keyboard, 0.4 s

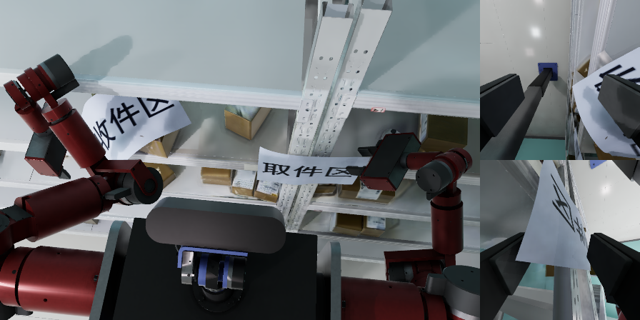R 317 1047 484, -53 77 36, -56 0 -83, 56. L -428 974 456, 0 100 -3, 10 3 99, 78. Camera 1127, 0 91 42, 100 0 0

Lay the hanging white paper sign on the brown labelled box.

R> a3 f4 w1 x1 L> x1
